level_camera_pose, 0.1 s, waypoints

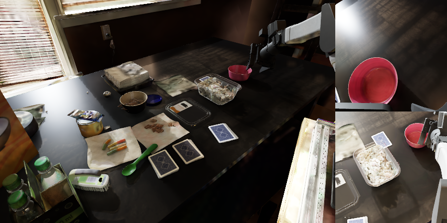R 412 410 891, -11 66 74, 98 21 -4, 67. Camera 480, -2 59 81, 100 4 0
R603602473489566574598521496067

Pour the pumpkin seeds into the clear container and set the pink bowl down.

R603592472490559580598520498074
